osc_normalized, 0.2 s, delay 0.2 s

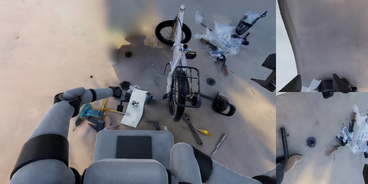R 380 -531 532, 69 11 -71, 67 -44 59, 89. L 449 86 72, 28 2 -96, 21 97 8, 33. Camera 89 -34 933, 43 1 -90, 0 -100 -1

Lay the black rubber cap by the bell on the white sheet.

[0.000, 0.000, 0.000, 0.000, 0.000, 0.000, -0.98, 0.077, 0.131, 0.021, 0.015, -0.053, 0.120, 0.23]
